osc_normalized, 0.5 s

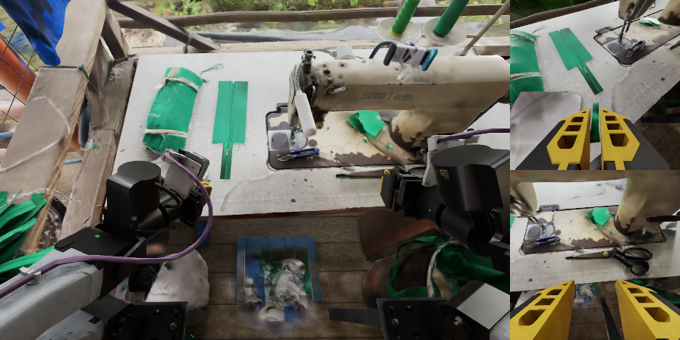R 227 -229 129, 69 -3 -72, -4 -100 0, 49. L 259 161 66, 68 -44 -59, -52 -85 2, 8. Camera 28 53 566, 47 -1 -88, -1 -100 0

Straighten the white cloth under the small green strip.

[0.000, 0.000, 0.000, 0.000, 0.000, 0.000, -0.08, 0.055, 0.334, -0.084, 0.070, 0.116, 0.051, 1.00]
